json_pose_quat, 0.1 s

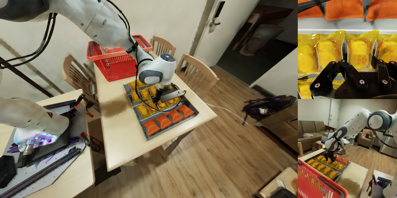R 638 -125 32, 0 0 -100, -100 6 0, 59. Camera 385 -421 575, 29 53 -80, 88 -48 -1
{"arm": {"position": [0.638, -0.125, 0.032], "rotation": [0.001, -0.687, 0.726, 0.002], "gripper": 0.059}}

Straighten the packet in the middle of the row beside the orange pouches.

{"arm": {"position": [0.634, -0.126, 0.036], "rotation": [-0.003, -0.687, 0.727, 0.003]}}
